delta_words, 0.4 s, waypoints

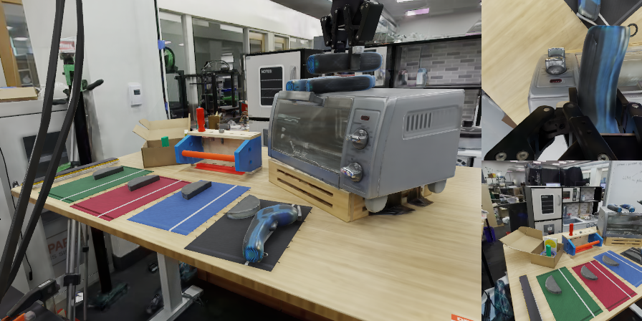R 193 -5 589, -1 100 -1, -33 0 94, 34. Camera 305, -1 28 96, 100 5 0

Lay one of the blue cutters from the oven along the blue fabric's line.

R left 165 down 20 near 39 ccw 11 close 34
